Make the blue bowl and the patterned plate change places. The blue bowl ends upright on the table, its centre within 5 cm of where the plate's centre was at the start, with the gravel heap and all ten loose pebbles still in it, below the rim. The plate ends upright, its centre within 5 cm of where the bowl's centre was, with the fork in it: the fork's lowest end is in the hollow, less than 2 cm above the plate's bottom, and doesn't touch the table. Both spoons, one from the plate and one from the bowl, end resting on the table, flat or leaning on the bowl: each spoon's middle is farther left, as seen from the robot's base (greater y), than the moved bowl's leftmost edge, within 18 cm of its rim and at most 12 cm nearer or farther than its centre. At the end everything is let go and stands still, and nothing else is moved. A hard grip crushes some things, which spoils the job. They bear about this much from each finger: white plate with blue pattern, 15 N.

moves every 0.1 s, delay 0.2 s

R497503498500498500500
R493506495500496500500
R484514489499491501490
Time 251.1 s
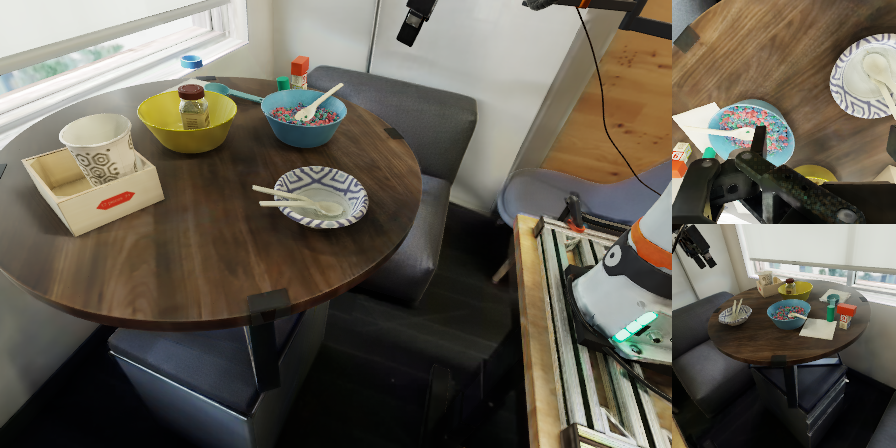C542 R524534384480596522463513408088e650459331

R475522483498486502490
R469529478497482502481
R467533476496481502490
R468532477496482502491
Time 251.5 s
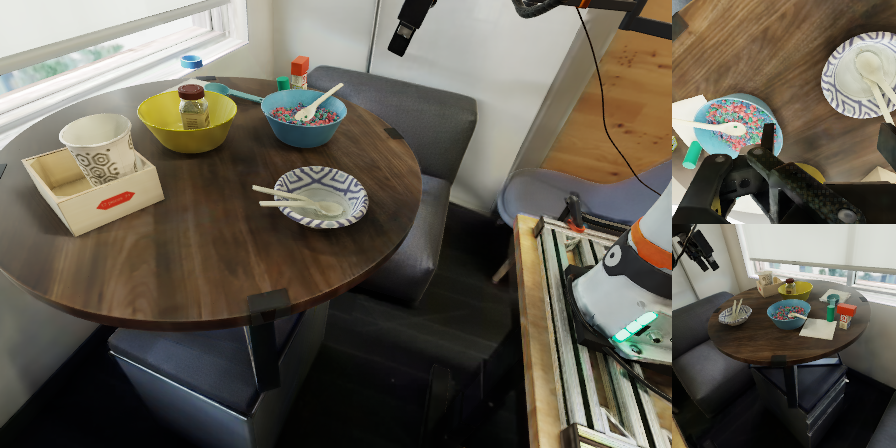C542 R520537381478595520470513405077e648458333

R468531478496481502490
R468531478496481502490
R469529479496481501492
R468529478496481501489
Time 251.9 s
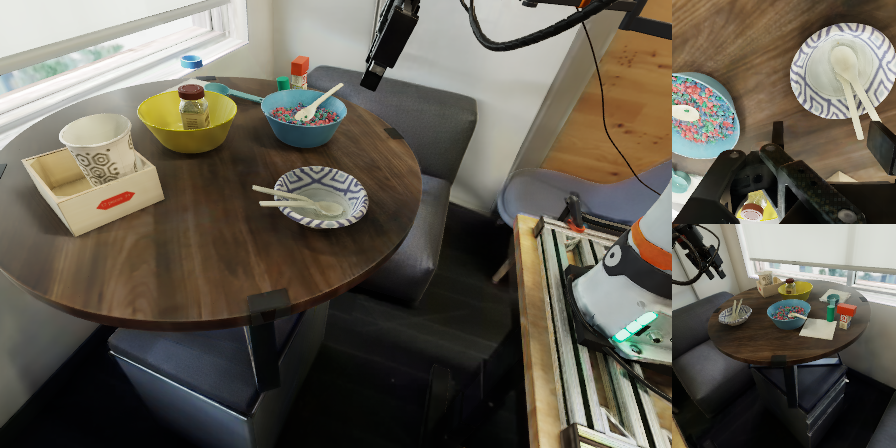C542 R510547374474596514487511401061e640456337

R466528478496481501489
R465526479496482502492
R464526479496482502490
R463527479496481501490
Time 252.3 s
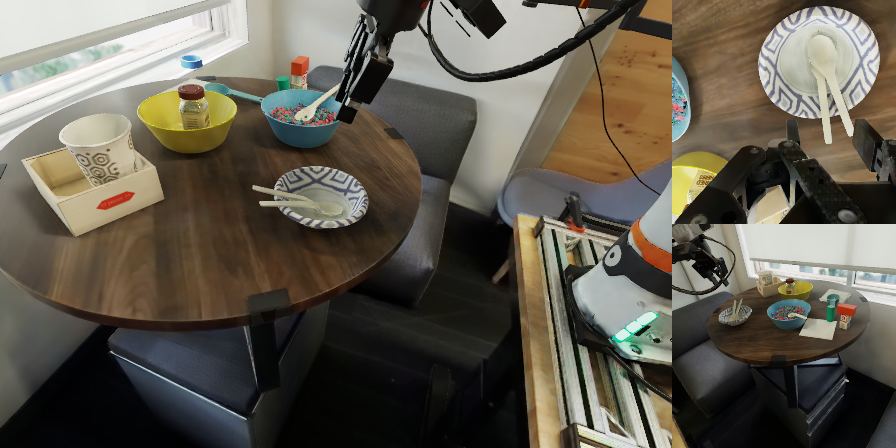C542 R502556367472596506506508400046e631455341

R464526481496482501490
R463525482496482501489
R465523484497483501491
R468520486497485501493
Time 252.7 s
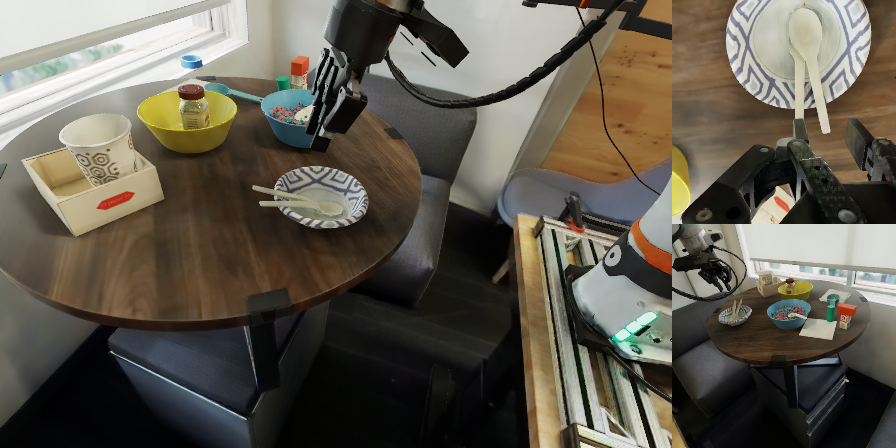C542 R494564360472596497523504403035e619455344

R473515489498488501500
R477512491498490502495
R480509492498492502494
R482507493498493502494
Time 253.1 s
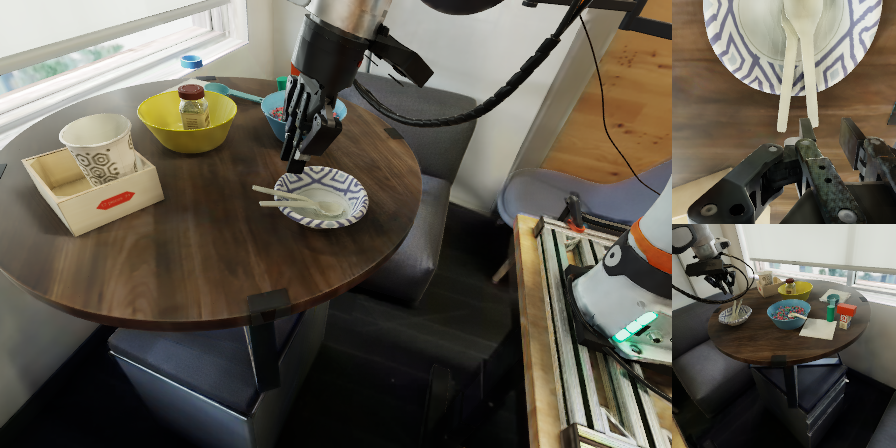C542 R487571355473596491536501407027e609457345

R484506494499494502500
R486505495499494502500
R488504496499495502500
R488504496499495502500
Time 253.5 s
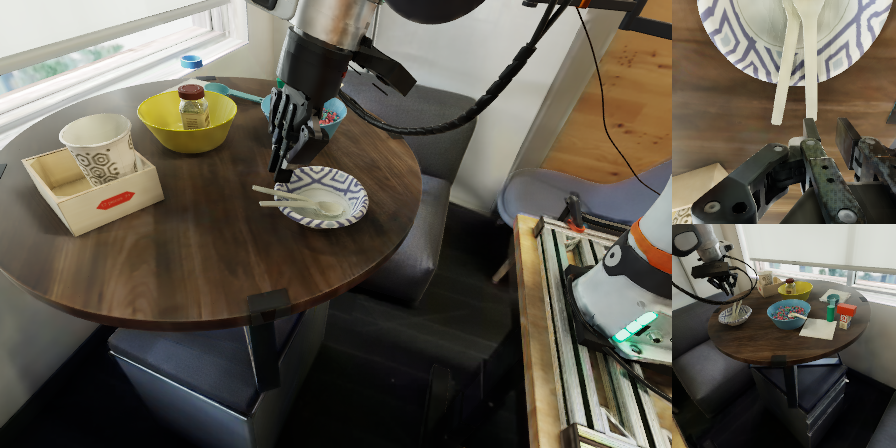C542 R483573353474596488542500409021e604458345

R488504496499495502500
R489503495499496502500
R491502496499497502500
R492500497499498502500
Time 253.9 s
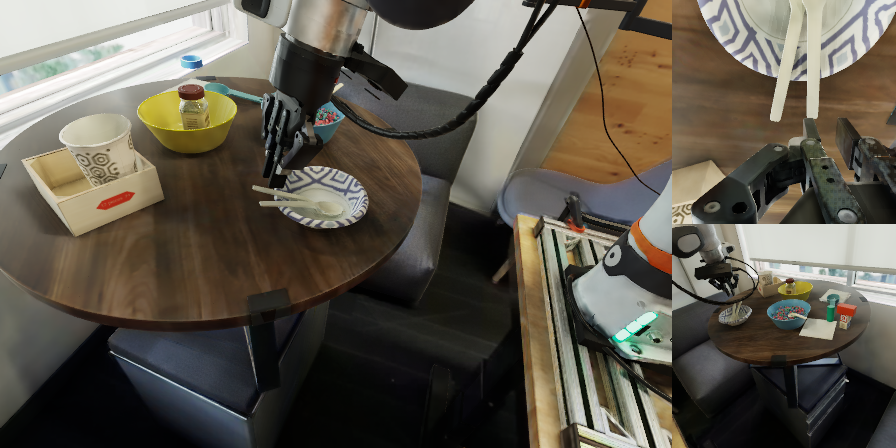C542 R481575352474596487545500411021e602458345

R494499498
R494498498
R495498498
R495498498
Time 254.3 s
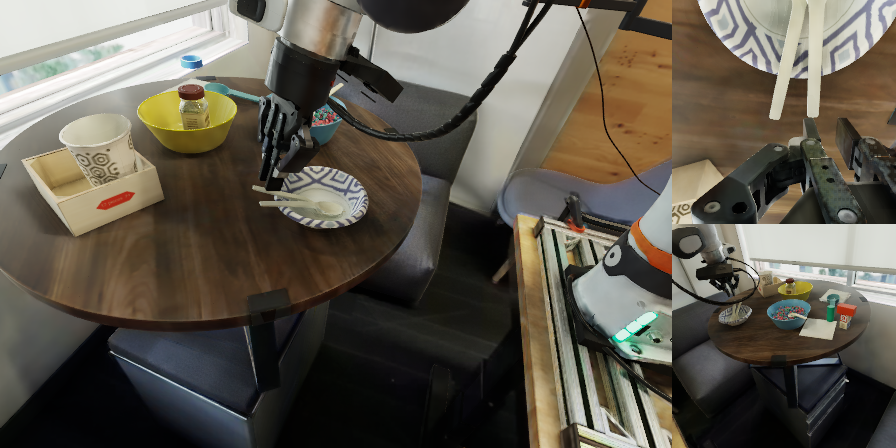C542 R480576352475596487546500411021e600459345

R496499499
R497499500
hold
hold
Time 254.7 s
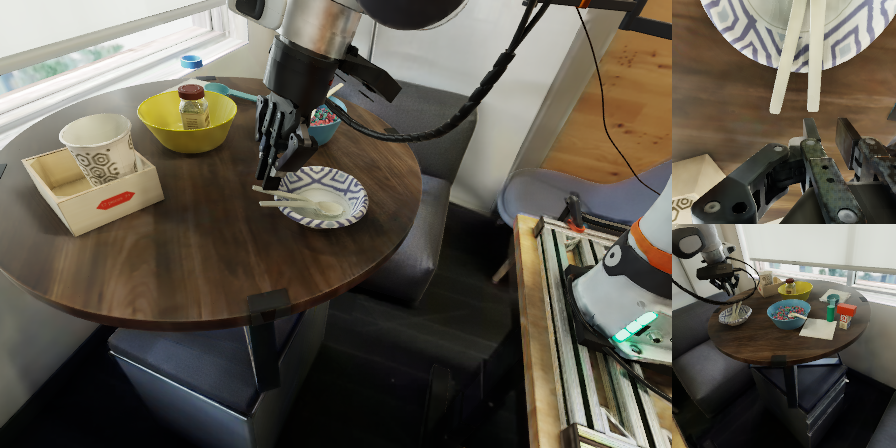C542 R480575351473595486547500412021e600459345

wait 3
R500504500
R500509501
R500516501
R501522501
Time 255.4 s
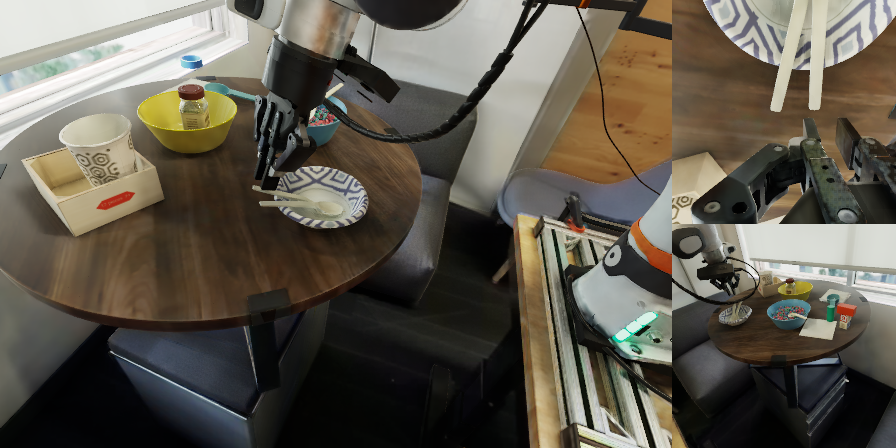C542 R479575351473595485547500412021e599459345

R501525501
R502526501
R503521501
R503516500
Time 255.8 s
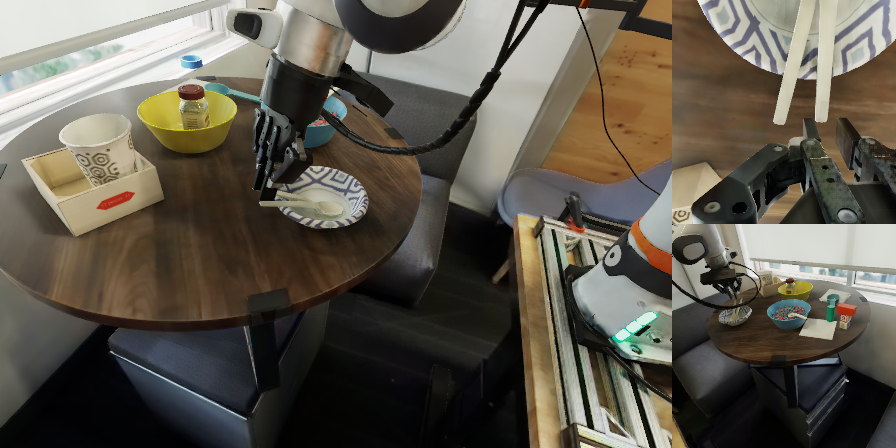C542 R478581352473595485547500412021e596460345

R504509499
R504505498
R504501498
R504500497
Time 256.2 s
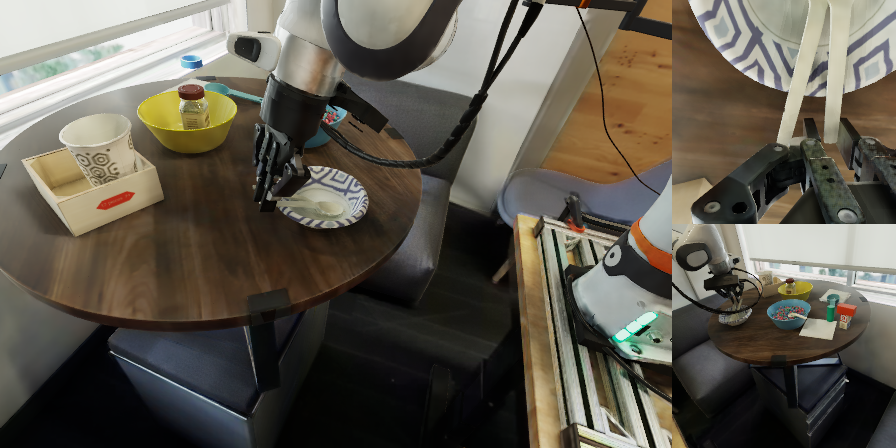C542 R478586353473595486547500412021e593462345

R504500497
R504500497
R504500498500500500479
R505500499500500500479
R504500500500501500482
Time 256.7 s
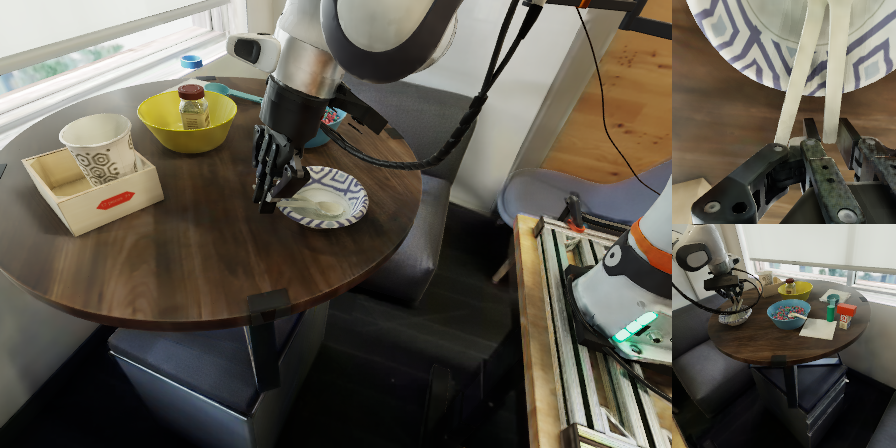C542 R478586352473595486547500412019e593462345

R504499501500501500491
R504499501500501500492
R504499501499501499492
R503499501
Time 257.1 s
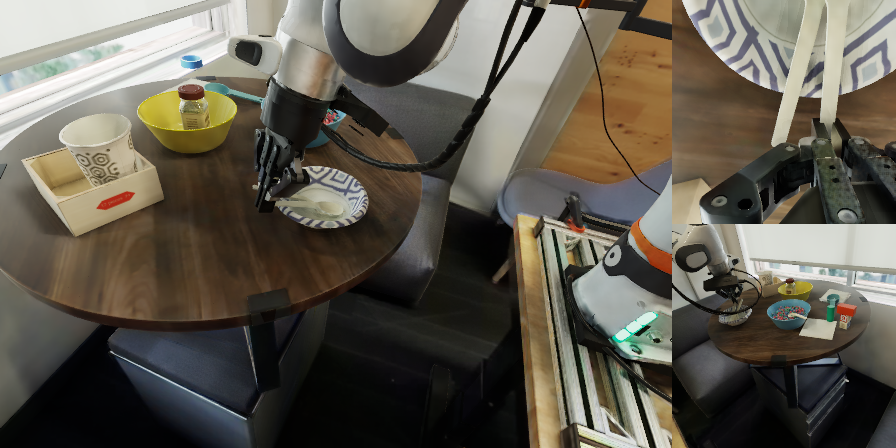C542 R478587352473595486547500412009e593462345

R501498501
hold
R500498499
R500495498501500498492
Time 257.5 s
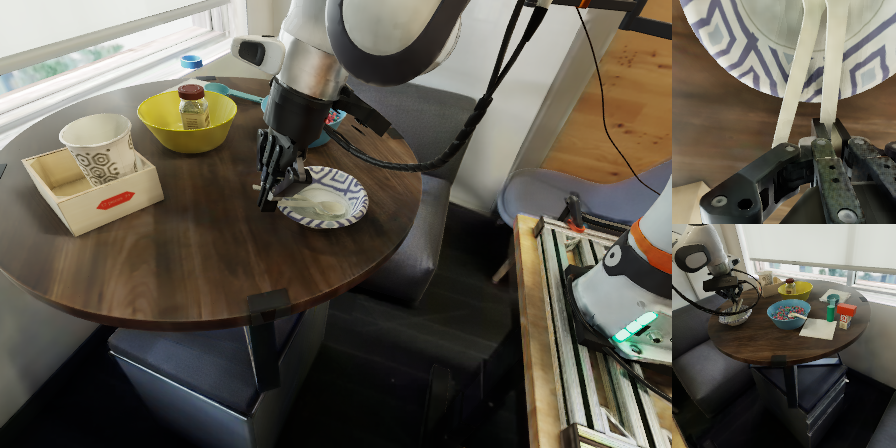C542 R479587352473595486547500411009e593462345

R501493498501500496492
R501485499504500492492
R500477501506500488492
R497473502508500487492
R496472504508501487492
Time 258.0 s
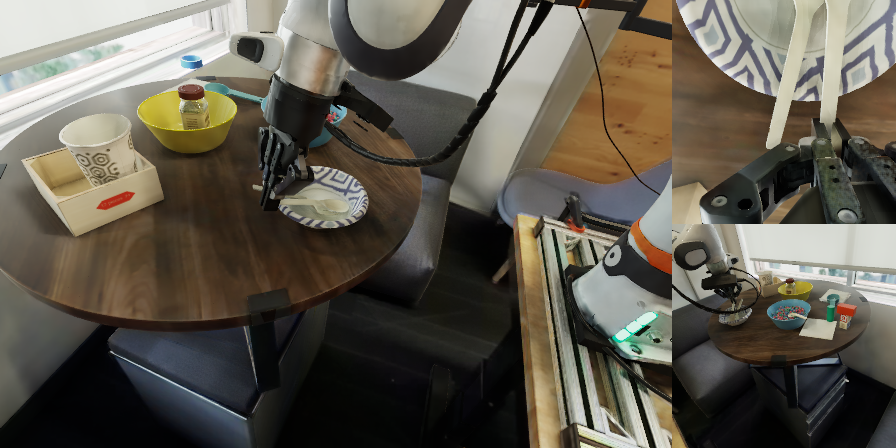C542 R480585351477596486547499412009e594461345

R495479505507501489492
R495486506506501492492
R495494506505501494492
R495499506504501496492
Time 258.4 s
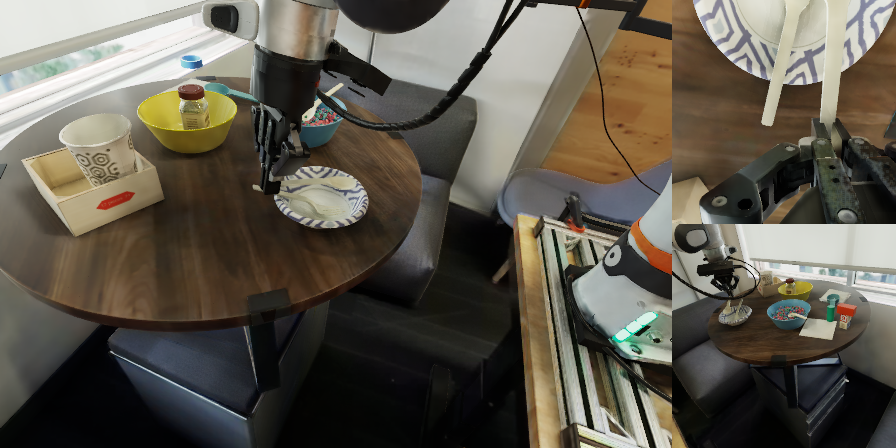C542 R481577351487599491548498412009e596461345

R495502506504501497492
R495502506504501497492
R494502506504501497492
R494502505504501498492
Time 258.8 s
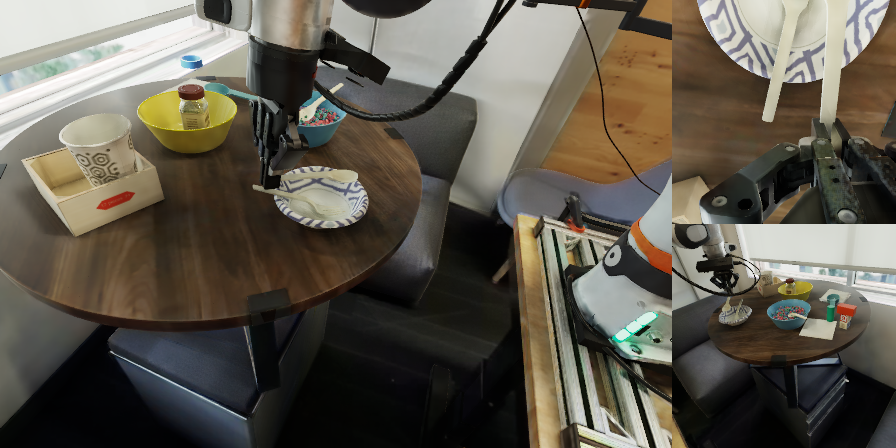C542 R481575351489599492547498412009e596461345

R493503504503501498492
R495504503
R496503502
R498502501
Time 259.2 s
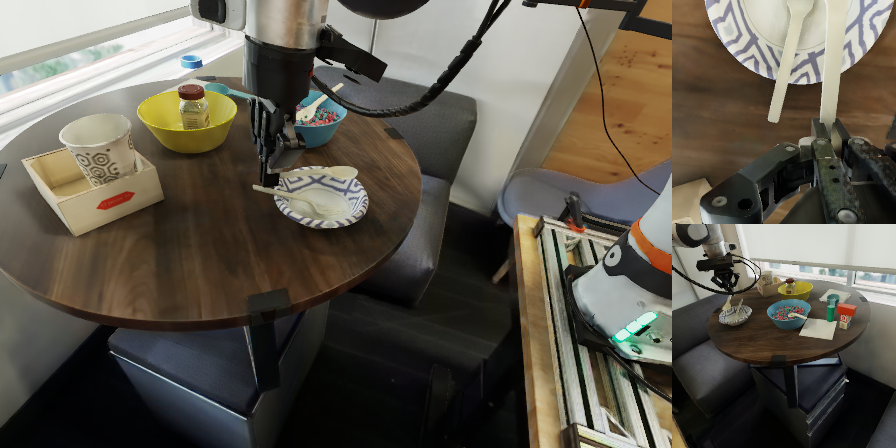C542 R480575352491599495547499412009e595461344

hold
hold
R501498500
R502498500
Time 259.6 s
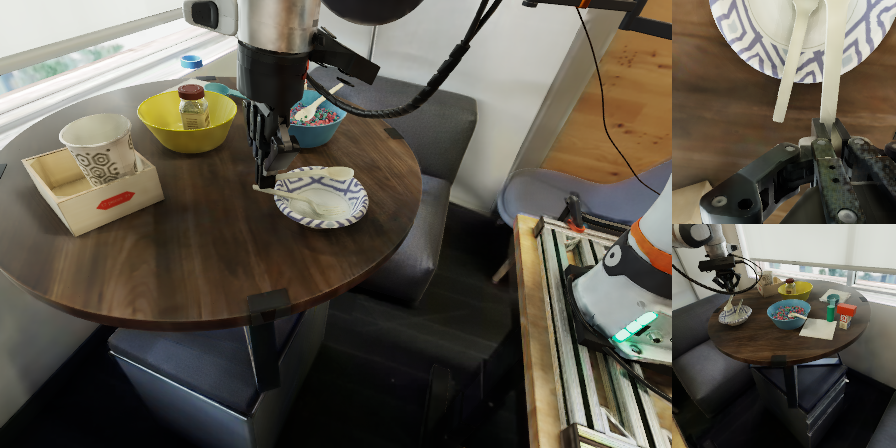C542 R479576352492600495546500411009e593462344

R502499500
R502499500
R502499500
R502499500
R502499500
R502499500
R502499500
R502499500
R502499500
R502499500
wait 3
R500501494
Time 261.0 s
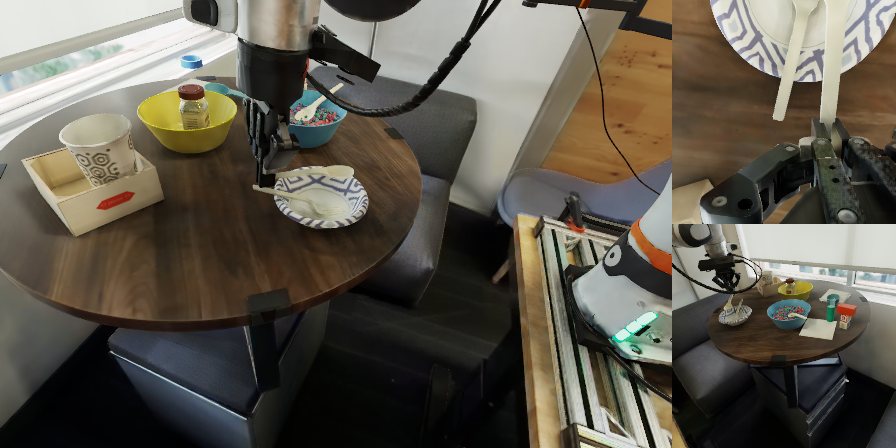C542 R479576352492600495546500411009e593462344

R498502489501501499492
R492502476502503496492
R488503463503505494492
R485503465503505495492
R478507463503505494492
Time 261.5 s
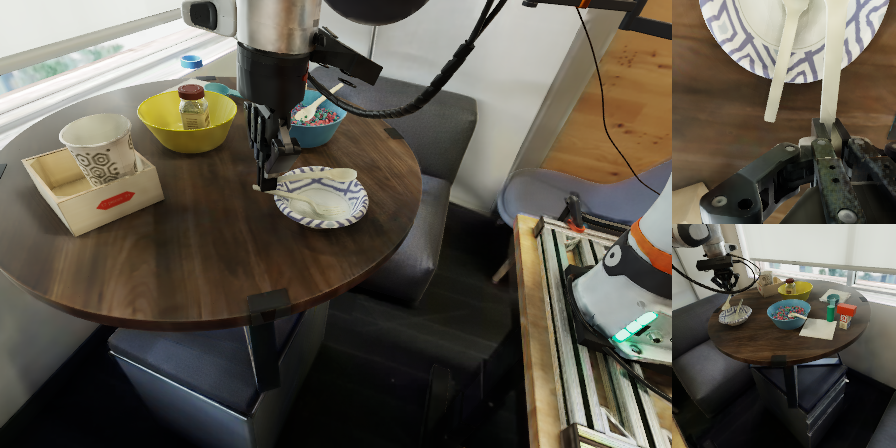C542 R480576349494600496545499411009e593462344

R475511462503506493492
R473513462504507492492
R472522461504506493492
R472530463503506493492
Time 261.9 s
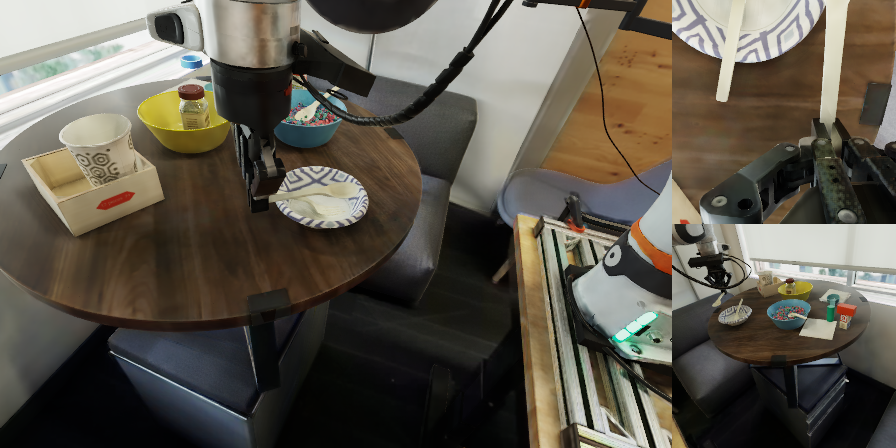C542 R478576338500600499540499408009e589463341

R477528474502504495492
R480532485502503496492
R484532493501502498492
R487531496
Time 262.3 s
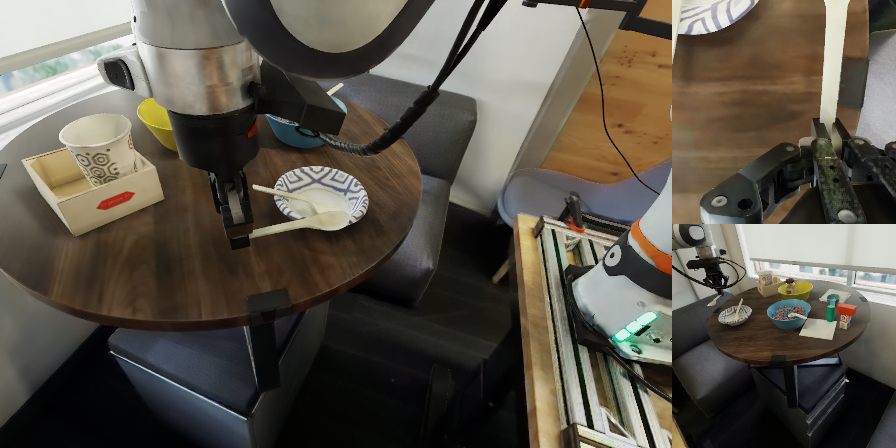C542 R475581328506600501536499407009e581468337

R487527497
R486524496
R485521496
R485519496
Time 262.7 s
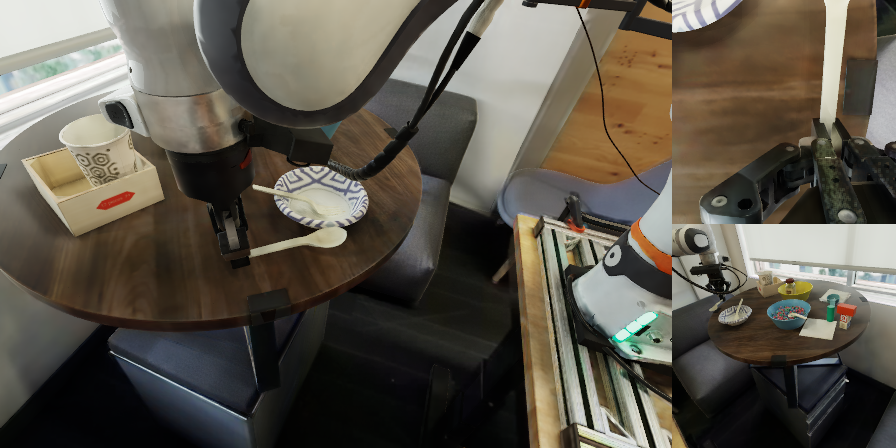C542 R475589327509600502535499406009e577471337

R485518496
R486516497
R486517497
R486517497
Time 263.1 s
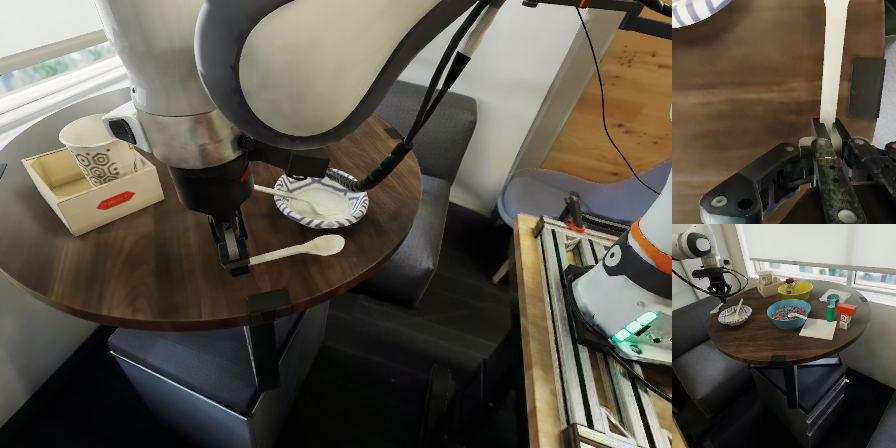C542 R474592327509600502535499406009e575472336

R487517497
R487514497
R487512497
R487510497
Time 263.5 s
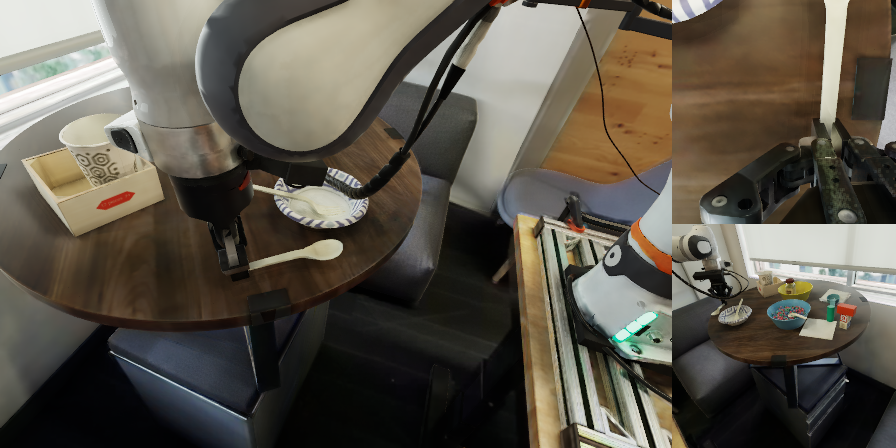C542 R474594327509600502535499406009e574473336

R487509497
R487509497
R487509497
R489508497
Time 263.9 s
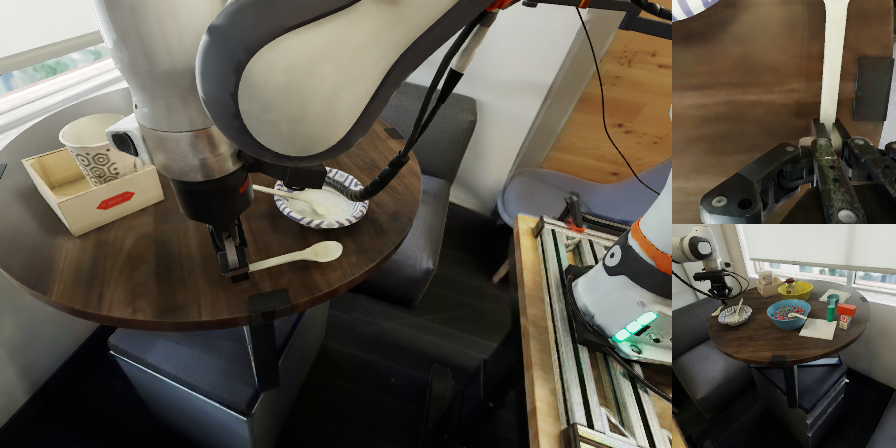C542 R474595327509600502535499406009e574474336

R492506498
R495503499
R498500500
hold
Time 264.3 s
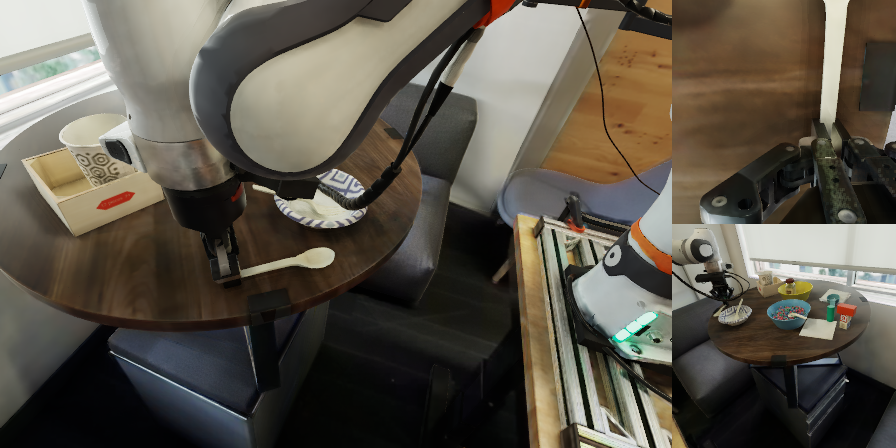C542 R471597326507600502534499406009e572475336

R501498501
R502498500
R502499500
R502499500
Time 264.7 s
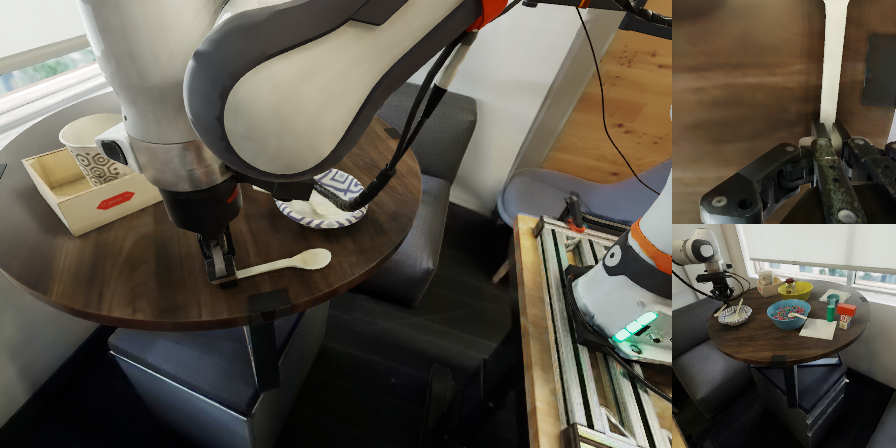C542 R470597326507600502534499406009e572476336

R502499500
R502499500
R502499500
R502499500
R502499500
R502499500
R502499500
R502499500
R502499500
R502499500
R502499500501500499516
R502499500501500500516
R502499500500500499515
R502499500500500499506
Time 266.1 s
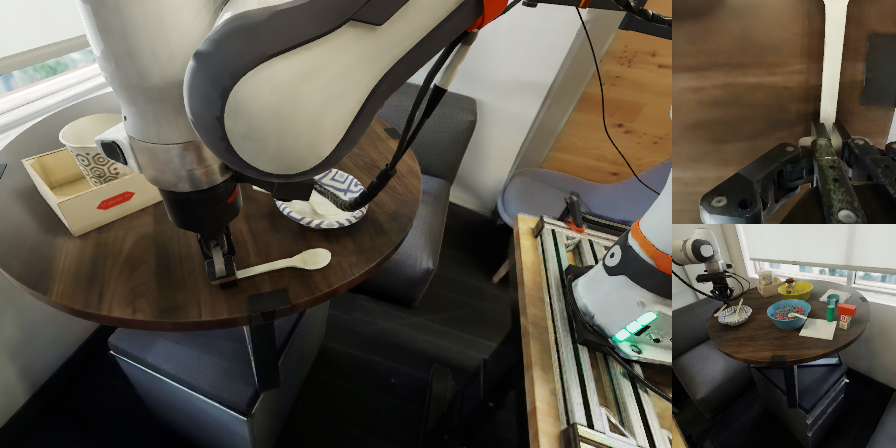C542 R470597326507600502534500406013e572476336

R502499500
hold
hold
hold
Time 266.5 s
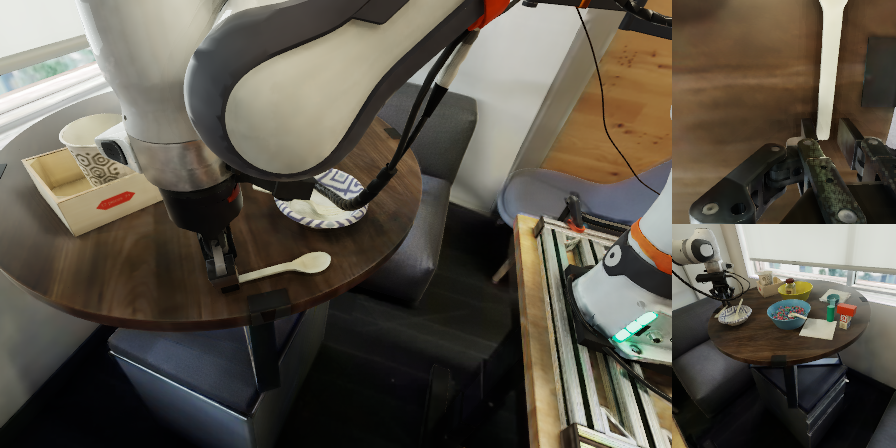C542 R471597326507600502534500406024e572476336

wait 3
R500494500
R500489500
R499473500
R499460500
R499448502
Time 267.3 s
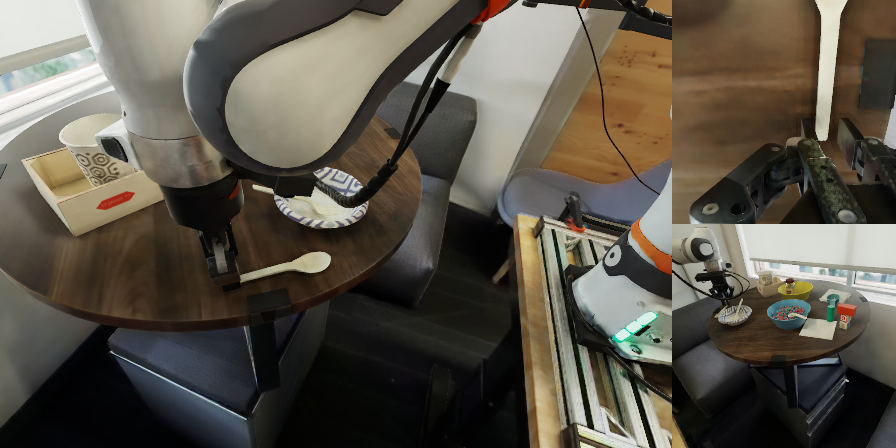C542 R471595327508600502534500406024e573475336

R500443504501500501500
R503452516502501502500
R506464528504502503500
R509482540506503503500
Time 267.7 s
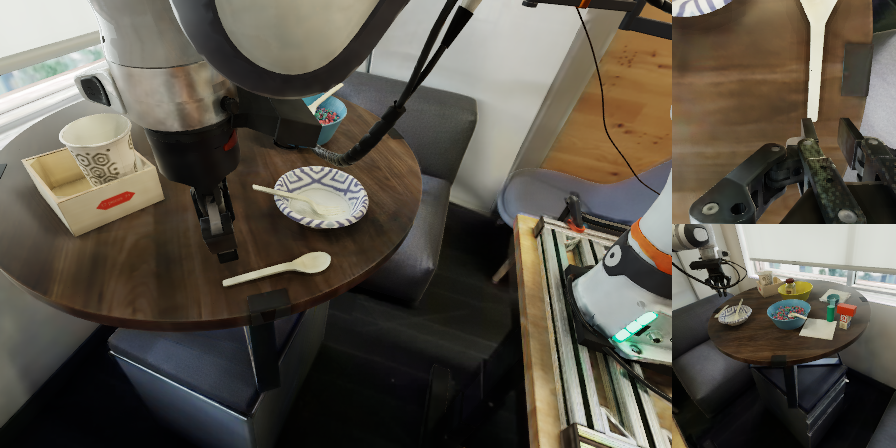C542 R471581327507600503534500406024e578471337

R512495548507504503500
R515503548507504503500
R514505547507504504500
R512504546507504506500
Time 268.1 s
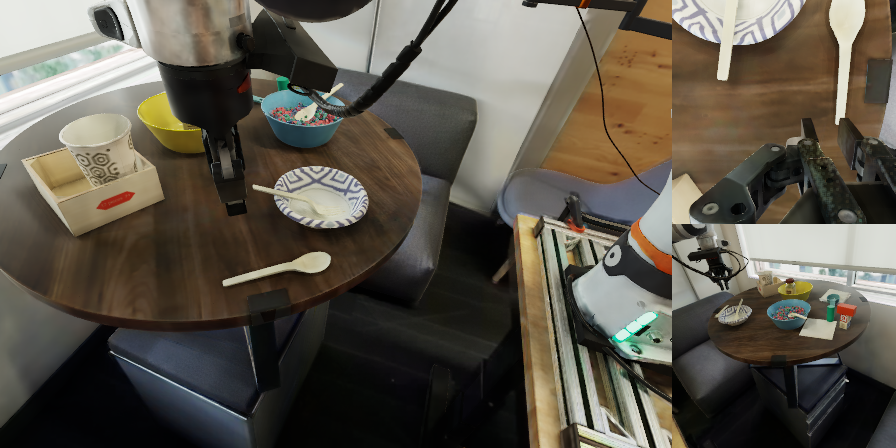C542 R474573338506600508531506405024e583467339

R512503544507504507500
R512502544507504507500
R512502545507504507500
R511501544507503506500
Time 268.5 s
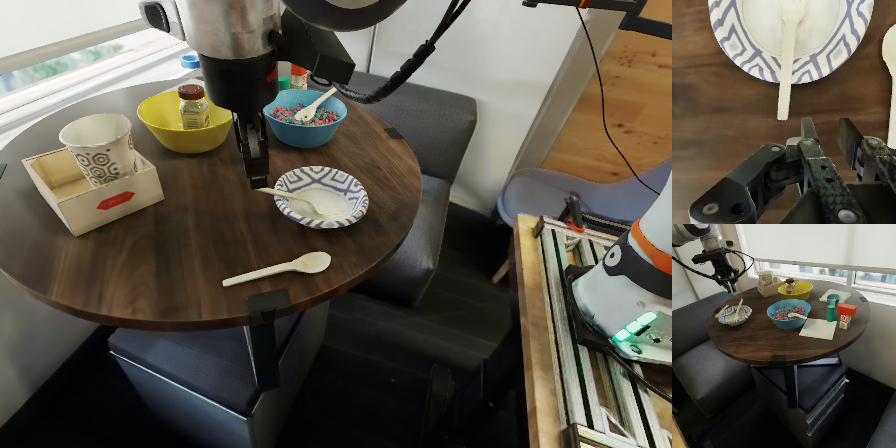C542 R478574353504599516527514405024e587465341

R511501545507503506500
R511502545507503506500
R510502544507503506500
R510502544507503506505
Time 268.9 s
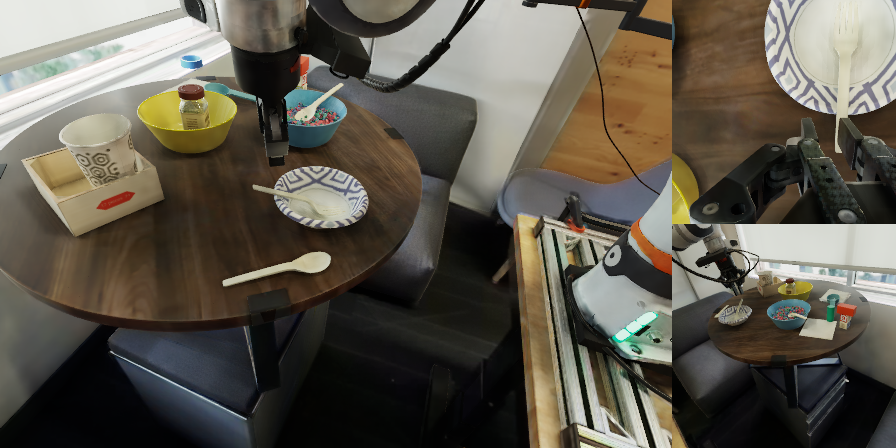C542 R482573367502597523522522405024e591463344

R510502544507503506505
R510502543507503506500
R510502543507503506500
R508502540506503506500
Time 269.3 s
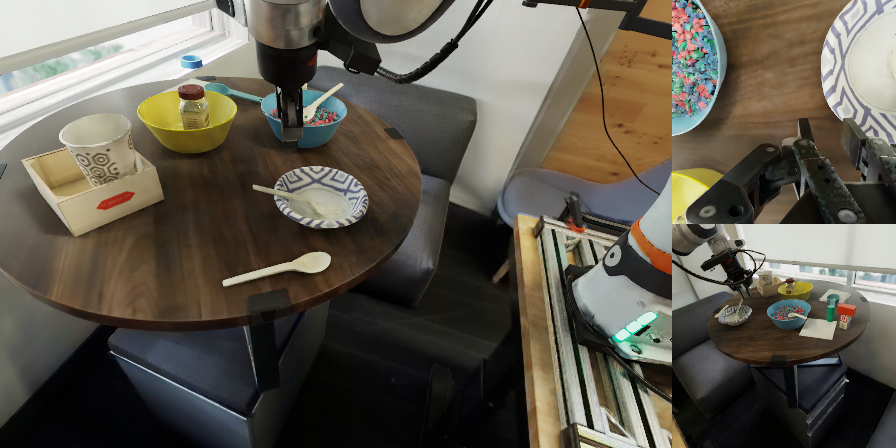C542 R486573382501595531517531406029e593462346

R507503535506502506500
R504503526504501505500
R503503520503501504500
R501503516503500504500
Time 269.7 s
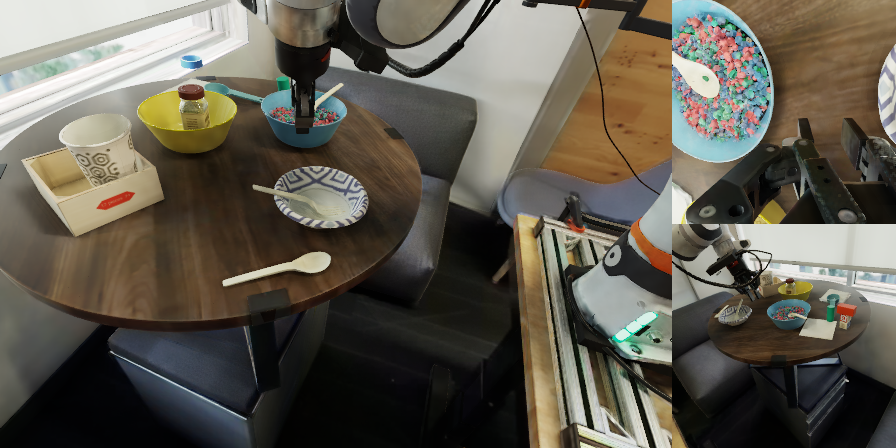C542 R489574394500593538512538408029e595461347

R500502515503500504500
R499502513502500504500
R499503512502499504500
R498502510502499504500
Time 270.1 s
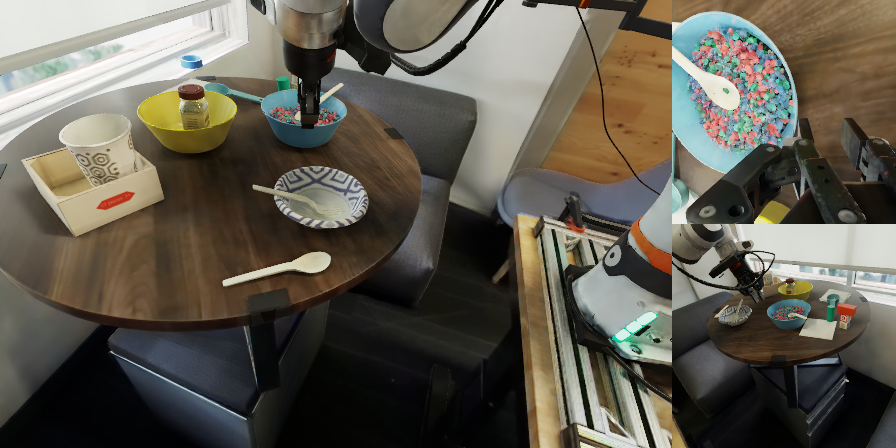C542 R491574400500591541510541409029e595461348

R498503509501499504500
R498503509501499503500
R498503509501499503500
R497502507501499503500
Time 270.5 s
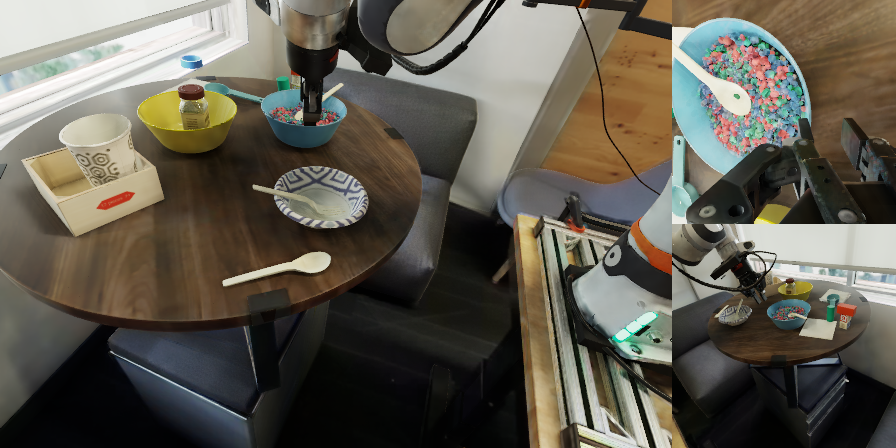C542 R492574403499590543509543410029e595461349

R496502504501499503500
R495503501500498503500
R495503501500498503500
R495503500500498503500
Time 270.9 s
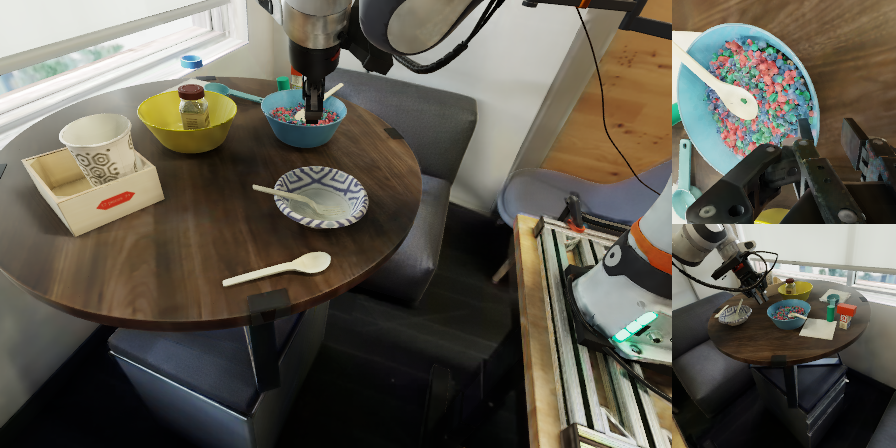C542 R493574405500590544508543410029e595461349

R495503501500498503500
R497502501
R498502501
hold
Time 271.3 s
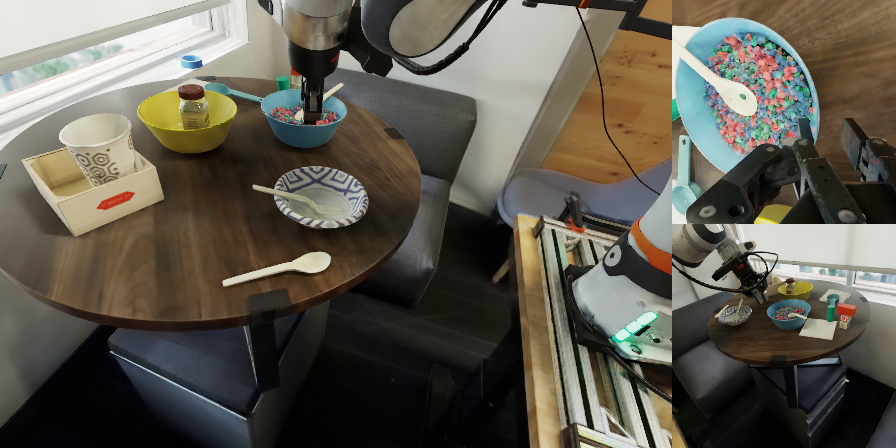C542 R492575405498590543508544410029e595461349

hold
hold
hold
R500503502
